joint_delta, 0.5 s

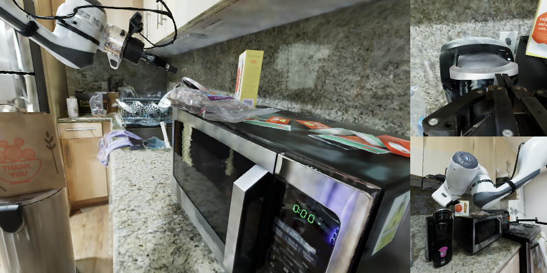R joints 34 12 -16 -99 -78 138 -81, 763 132 390, 82 -45 -35, -48 -88 -1, 4. Camera 315 -465 366, 70 66 -28, 70 -71 7

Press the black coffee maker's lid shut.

R445600502604551559451496
